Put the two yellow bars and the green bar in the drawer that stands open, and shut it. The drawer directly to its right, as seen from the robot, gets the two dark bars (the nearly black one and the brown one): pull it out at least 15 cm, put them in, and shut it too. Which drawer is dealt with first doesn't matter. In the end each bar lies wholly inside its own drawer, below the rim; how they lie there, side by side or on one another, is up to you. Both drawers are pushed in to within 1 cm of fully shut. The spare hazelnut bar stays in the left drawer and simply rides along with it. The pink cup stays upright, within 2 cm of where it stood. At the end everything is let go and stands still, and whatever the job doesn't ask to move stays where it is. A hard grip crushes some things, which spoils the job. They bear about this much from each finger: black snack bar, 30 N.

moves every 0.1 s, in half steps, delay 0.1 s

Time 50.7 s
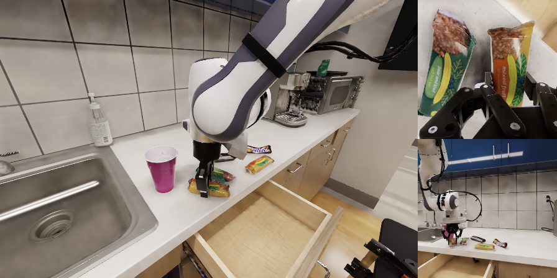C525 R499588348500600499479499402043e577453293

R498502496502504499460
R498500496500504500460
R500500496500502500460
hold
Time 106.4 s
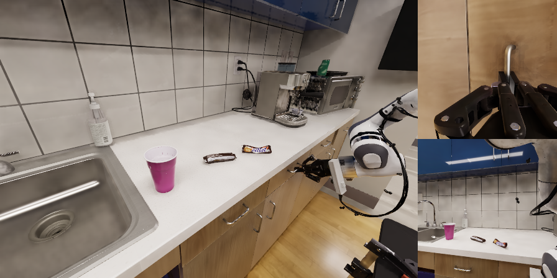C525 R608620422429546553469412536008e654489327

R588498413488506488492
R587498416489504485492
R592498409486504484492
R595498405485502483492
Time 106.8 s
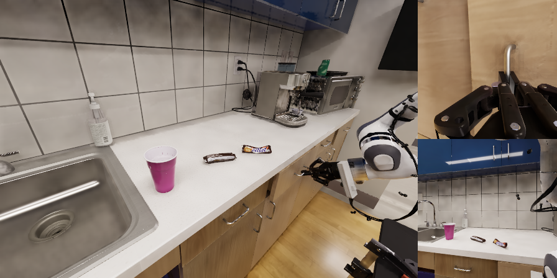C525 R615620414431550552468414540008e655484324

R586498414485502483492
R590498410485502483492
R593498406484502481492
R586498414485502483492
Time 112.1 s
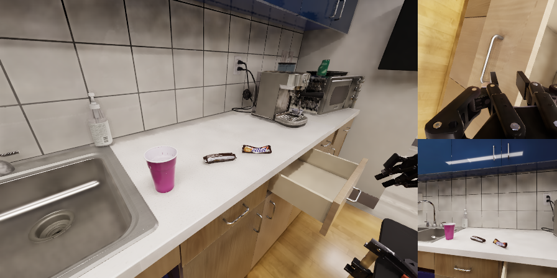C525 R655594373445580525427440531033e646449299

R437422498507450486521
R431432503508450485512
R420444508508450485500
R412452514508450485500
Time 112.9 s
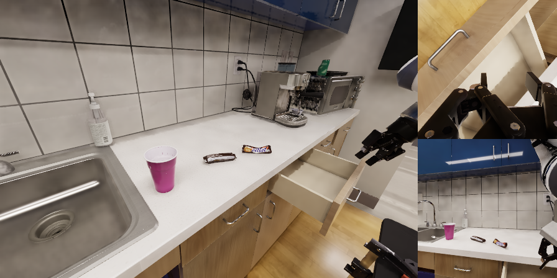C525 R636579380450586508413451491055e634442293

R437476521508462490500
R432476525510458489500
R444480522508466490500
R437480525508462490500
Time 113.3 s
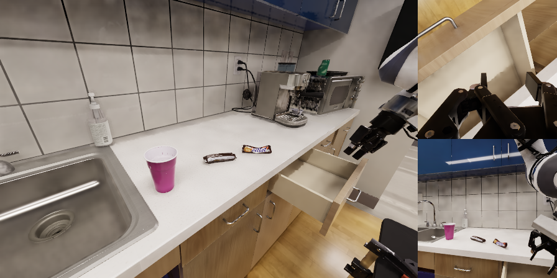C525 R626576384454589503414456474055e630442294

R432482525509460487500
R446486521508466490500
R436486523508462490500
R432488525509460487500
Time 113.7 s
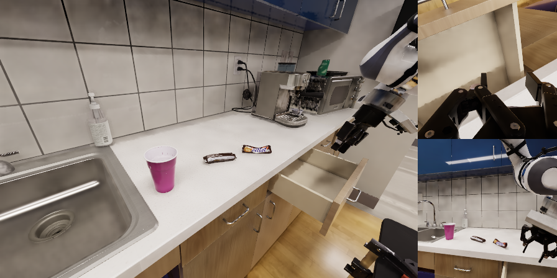C525 R616573387459591499417462458055e627442294

R444492522508466490500
R436494523508462490500
R430498524508458490500
R444500522507466490500
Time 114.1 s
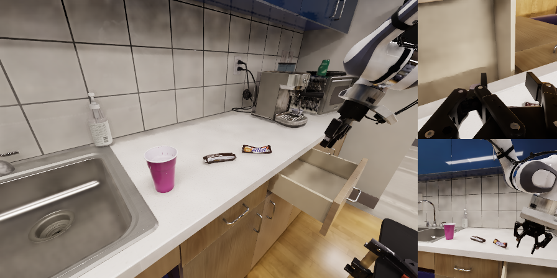C525 R606571390466594496424470443055e624442295

R435506526507462490500
R429510527508460488500
R439512526507466490500
R429514528507462490500
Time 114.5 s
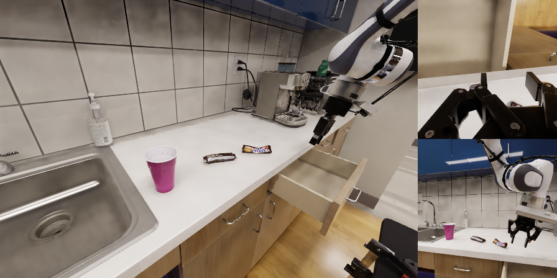C525 R596570393472596495434477429055e621442296

R425514528507460490500
R439514526505466491500
R431514528507462490500
R426514530506460489500
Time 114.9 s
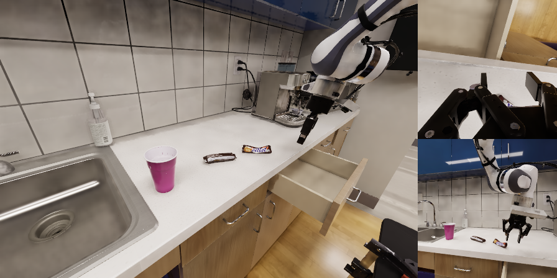C525 R586570396479597494446483418055e617444299

R437514527505466491500
R429514528507462490500
R425516528506460489500
R437514525504466489500
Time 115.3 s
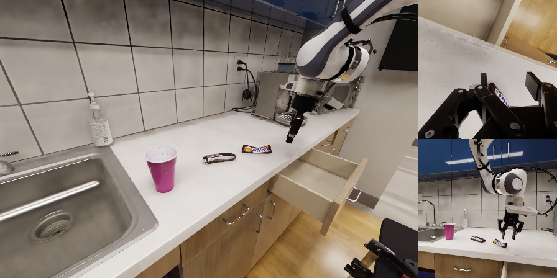C525 R576570399485599496460490409055e614446302

R429514527504462489500
R429514527503462488500
R438514524502466490500
R441514521500466491500
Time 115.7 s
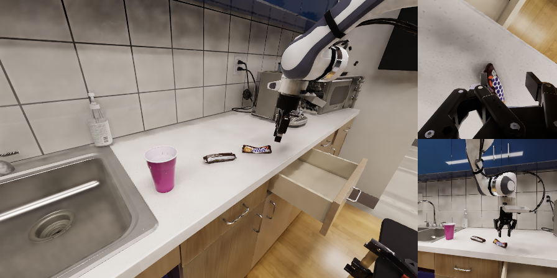C525 R565570402491600499475497403055e610449306

R451514518499470489500
R459514517498472490500
R465514514498476492500
R470514512497478493500
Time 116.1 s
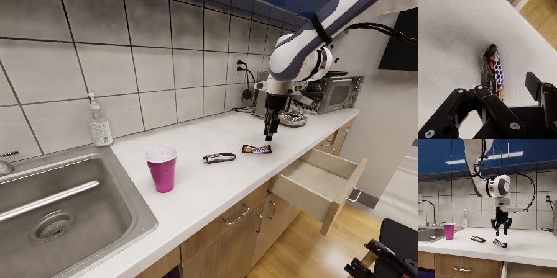C525 R557570405495600500487500401055e607451308

R480514509497482493500
R483512506497484493500
R483512506496484495500
R483512506496484495500
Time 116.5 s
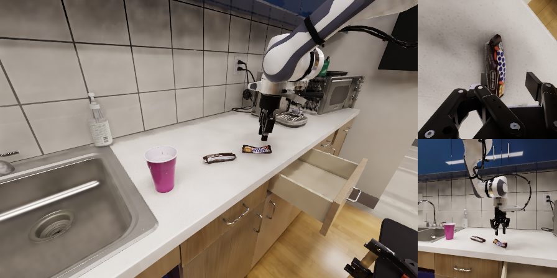C525 R554570406497600501492501400055e605452310

R483512506496484495500
R485512505497486493500
R489512501496490495500
R493512499496492495500
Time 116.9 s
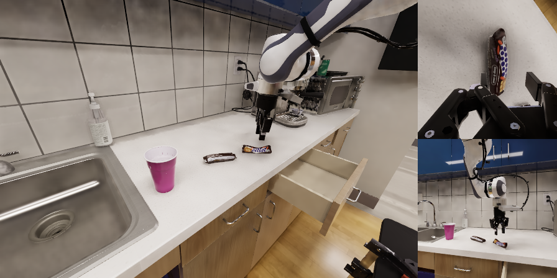C525 R552570407498600502497502400055e605453310

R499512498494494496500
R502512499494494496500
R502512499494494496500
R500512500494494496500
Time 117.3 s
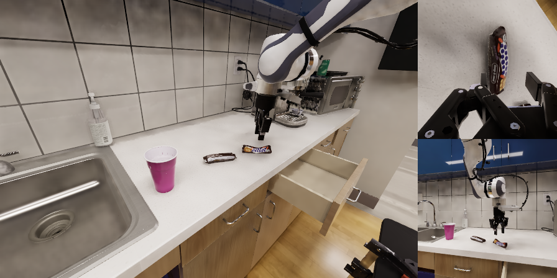C525 R552570407499600501497501400055e604454311

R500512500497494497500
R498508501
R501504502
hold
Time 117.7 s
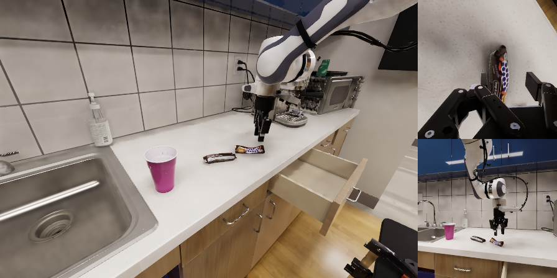C525 R551572407500600500500500400055e604455312

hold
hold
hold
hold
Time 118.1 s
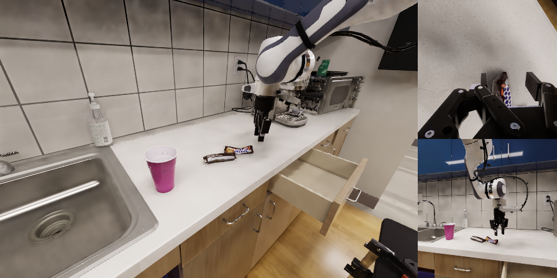C525 R552572407500600500500500400055e603455312

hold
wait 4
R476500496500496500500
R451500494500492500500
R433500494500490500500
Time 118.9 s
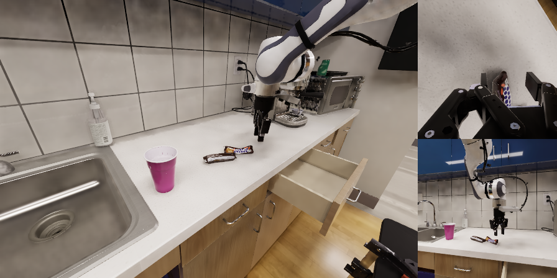C525 R550572406500600500501500400055e602455312

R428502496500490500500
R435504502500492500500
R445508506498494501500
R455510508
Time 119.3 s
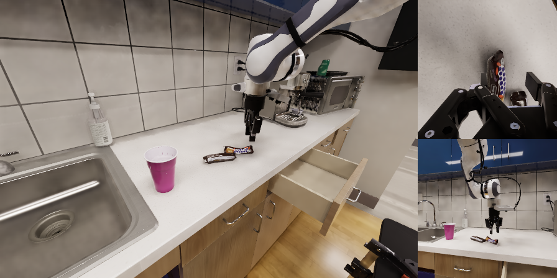C525 R540571405500600500508500400055e599456312

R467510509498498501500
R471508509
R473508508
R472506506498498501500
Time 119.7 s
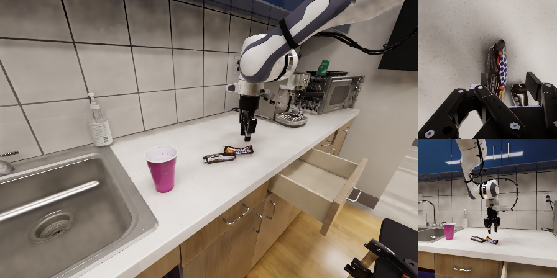C525 R536571405501600500510500400055e597458313

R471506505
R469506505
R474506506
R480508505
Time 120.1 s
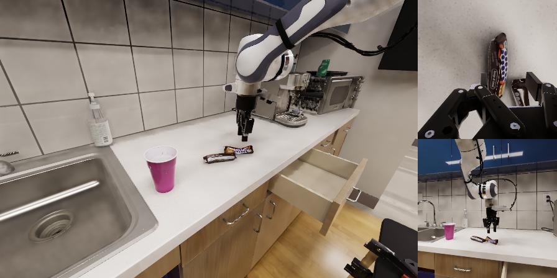C525 R534571405501600500512500401055e596459314

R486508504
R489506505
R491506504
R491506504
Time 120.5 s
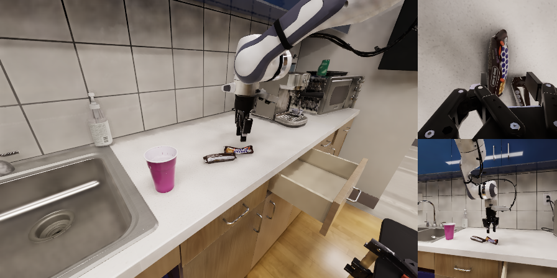C525 R533571405501600500512500401055e596460314

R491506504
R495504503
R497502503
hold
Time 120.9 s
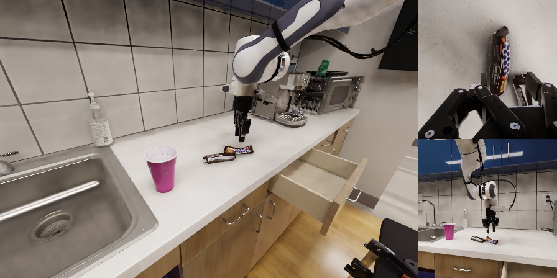C525 R531572405500600500511500401055e596461315

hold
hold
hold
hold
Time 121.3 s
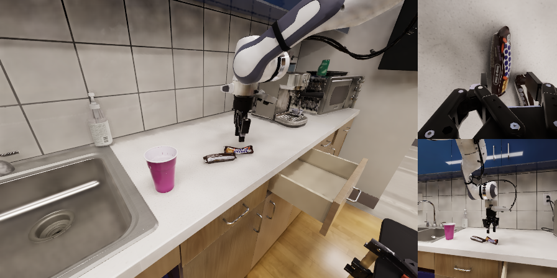C525 R532572406500600499510499401055e596461316

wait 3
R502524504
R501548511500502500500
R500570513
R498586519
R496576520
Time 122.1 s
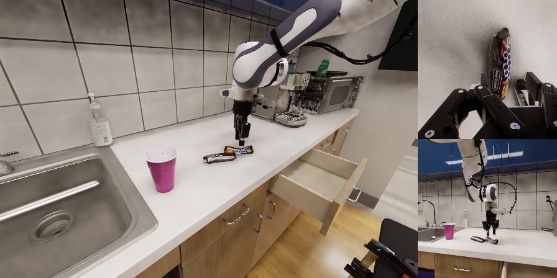C525 R532579405501600498510498401055e595464318

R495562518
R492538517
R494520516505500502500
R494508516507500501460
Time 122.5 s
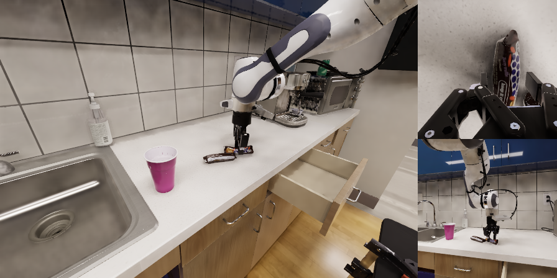C525 R532587406500600497510497401055e595468321

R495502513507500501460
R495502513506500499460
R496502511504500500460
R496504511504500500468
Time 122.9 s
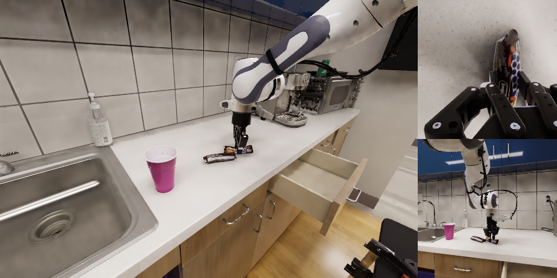C525 R532587407500600498510498400029e594468321

R497504508504500500471
R498504505503502501471
R499504503503502501471
R500504500
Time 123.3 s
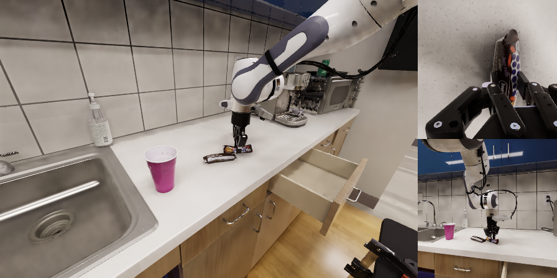C525 R531587408500600500509500400029e594468321

R501504497
R500504496
R502504495
R502488495
R502472495
R502442495
R502412495
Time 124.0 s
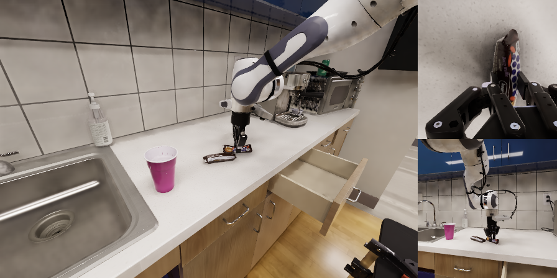C525 R531587408500600501509501400029e594467320

R502404495
R503406488
R501430484494500501490
R501454482494498501490
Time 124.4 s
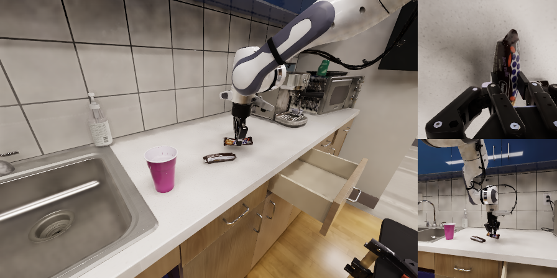C525 R531577410500600503509503400029e594465318

R501470482492498502490
R501476482492498502490
R501476482492498502490
R499476483492498502490
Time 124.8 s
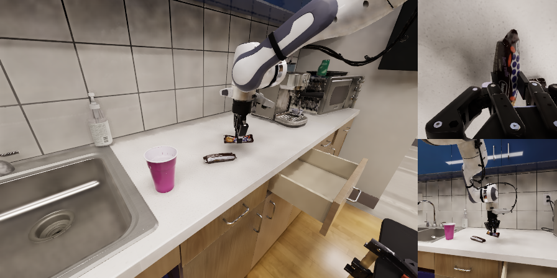C525 R532576409501600502508502400029e594463317

R499476487494498501490
R501480493
R501488497
R502496499
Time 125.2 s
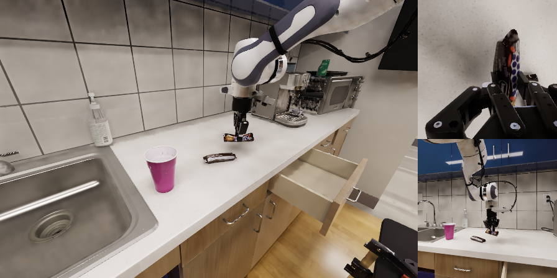C525 R531573408500600500509500400030e595462316

hold
R500504500
R500504500
R498504501
R498504501
R498504501
R498504501
R498504501
R500504500
R524504500500502500490
R550504499500504500490
R579504499501508502490
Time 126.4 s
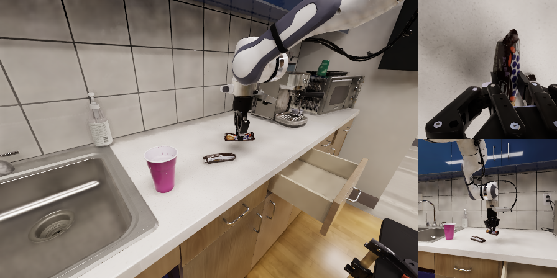C525 R533573408501600499509499400030e596462316

R598498497503510501490
R607492492503510501490
R581486489504506500490
R580484487504506500490
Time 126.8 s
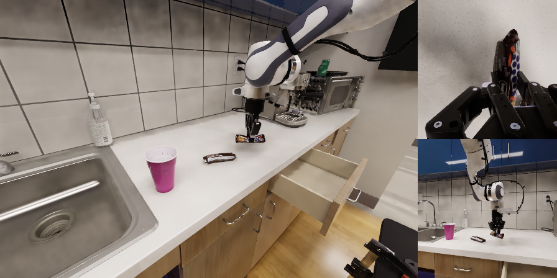C525 R547575409500600497504497400030e601459316

R582486486506506499490
R593488486504508500490
R576488487504506500490
R580488487505508502490
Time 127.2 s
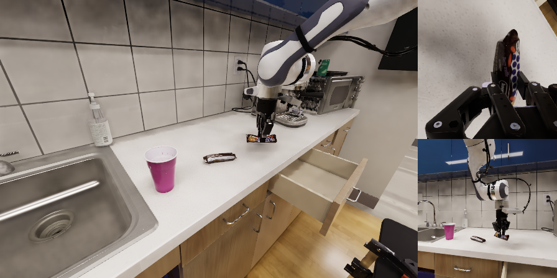C525 R558575408500600497500497400030e605456313

R584488487507508501490
R595488487506508499490
R578488488504506500490
R578486488504506500490
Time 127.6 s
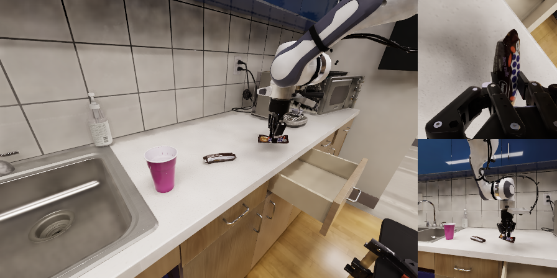C525 R570575408500600497496497400030e609453311

R581486489505508502490
R592488490506508499490
R575488490506506499490
R577488491506508499490
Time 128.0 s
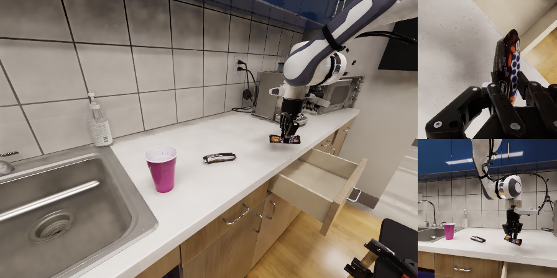C525 R582574407500600497492497400030e612451309

R581488489505508502490
R592488488505508502490
R575488490504506500490
R577488491506506499490
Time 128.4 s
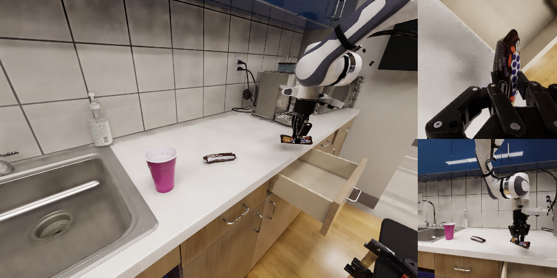C525 R594574407500600497488497401030e616449307

R577488491506508499490
R588488490506508499490
R573488490504508500490
R575490491504508500490
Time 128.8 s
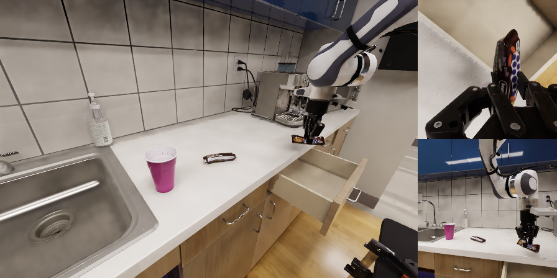C525 R606574406500600497484497401030e619448306

R580492492504508500490
R589494492506508499490
R571494491506506499490
R565512492506508499490
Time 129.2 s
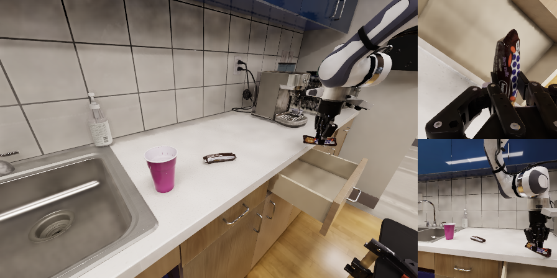C525 R617575406500600497480497402030e621448306

R560530492504510500490
R565548492504512500490
R554570497504512500490
R538588502504512500490
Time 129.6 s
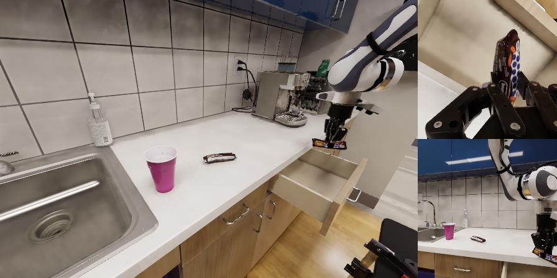C525 R626580404500600498475498403030e624450307

R522600505504512500490
R510576507504508500490
R504576509504510500490
R502576510506512499490
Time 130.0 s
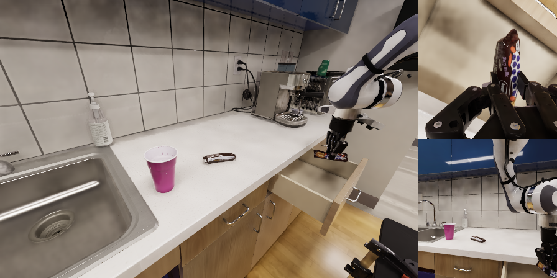C525 R628593403499600497472497404030e625454313

R503586512505514497490
R503570512505512497490
R502576514504510498490
R502578519505508497490
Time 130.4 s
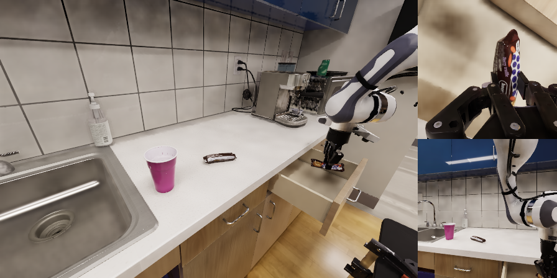C525 R628605402498600498469497405030e626460318

R502584523505506496490
R502572523505506496490
R502566523505506496490
R502556523505504496490
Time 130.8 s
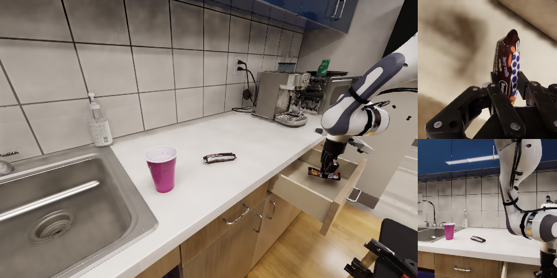C525 R628616403498600498468497405030e627466323

R504550522505504496490
R506544522505504496490
R506536522505504496490
R505526520505504496490
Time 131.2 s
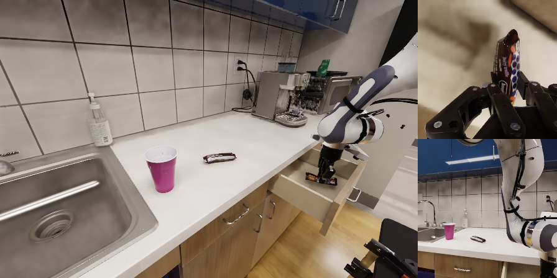C525 R628622403498600498467497405030e627471327

R505522520505504496490
R506520517505504496490
R506520517505504496490
R505522515505504496490
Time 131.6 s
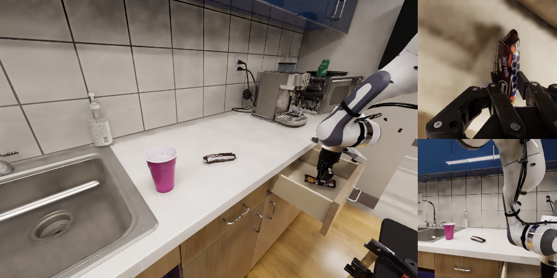C525 R628625404498600498467497406030e627473328

R505518515505504496490
R505514515505504496490
R505512515506504495490
R506508517506504495524
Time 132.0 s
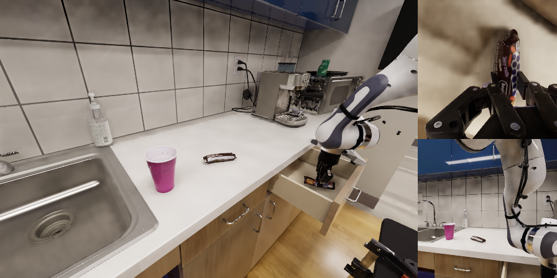C525 R627627404498600498467497406030e627475329

R507506515505502496524
R507504515504502494524
R506504513504502494516
R506504513504502494507
